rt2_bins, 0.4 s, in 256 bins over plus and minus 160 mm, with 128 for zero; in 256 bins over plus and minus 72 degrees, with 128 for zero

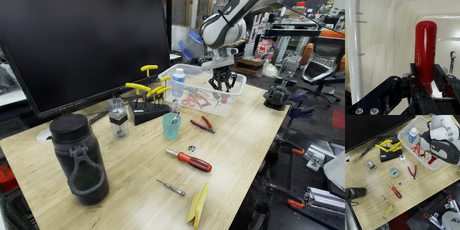R 473 -197 80, -41 3 -91, 91 14 -40, 28. Camera 293 569 434, 44 -71 -55, -83 -55 5

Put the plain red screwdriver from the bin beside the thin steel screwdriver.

0 114 164 198 129 123 143 255
